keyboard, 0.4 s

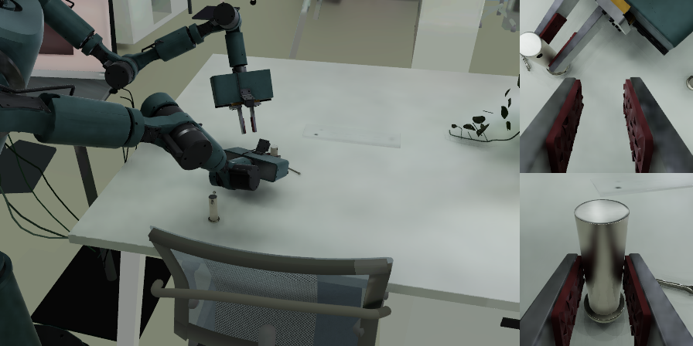R 34 710 1190, 44 34 83, 88 0 -47, 19. L -28 640 1223, 16 87 -47, -95 0 -32, 20. Camera 754, 0 54 84, 100 0 0

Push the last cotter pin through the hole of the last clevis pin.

R> d3 r3 s8 e2 x19 L> d8 f2 s2 q2 z9
